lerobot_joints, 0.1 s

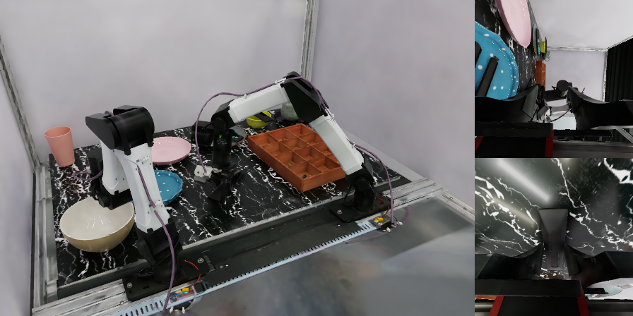R joints 50 130 101 -59 -12 -77, 282 28 15, -12 16 -98, 79 61 0, 44. L joints 18 103 25 76 61 -90, 350 244 151, 73 -68 -1, 2 1 100, 67. Camera -633 421 705, 78 -37 -51, -44 -90 0
{"right_j1.pos": 49.8, "right_j2.pos": 129.8, "right_j3.pos": 101.4, "right_j4.pos": -59.0, "right_j5.pos": -11.6, "right_j6.pos": -77.3, "right_grip.pos": 52, "left_j1.pos": 17.8, "left_j2.pos": 102.5, "left_j3.pos": 24.8, "left_j4.pos": 76.4, "left_j5.pos": 60.7, "left_j6.pos": -90.4, "left_grip.pos": 80}

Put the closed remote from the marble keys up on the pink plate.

{"right_j1.pos": 49.9, "right_j2.pos": 129.4, "right_j3.pos": 106.9, "right_j4.pos": -65.5, "right_j5.pos": -11.8, "right_j6.pos": -77.2, "right_grip.pos": 34, "left_j1.pos": 17.8, "left_j2.pos": 102.5, "left_j3.pos": 24.8, "left_j4.pos": 76.4, "left_j5.pos": 60.7, "left_j6.pos": -90.4, "left_grip.pos": 80}
